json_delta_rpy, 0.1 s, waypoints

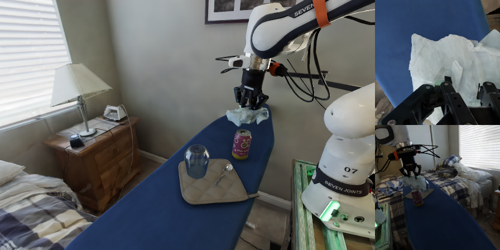R 303 -86 173, 5 -4 -100, -87 48 -6, 31. Camera 206 586 435, 42 -80 -43, -89 -45 -2

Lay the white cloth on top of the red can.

{"arm": {"position": {"x": -3.1, "y": 19.4, "z": -0.2}, "rotation": {"roll": 0.8, "pitch": 0.0, "yaw": -2.0}, "grip": 0.00}}
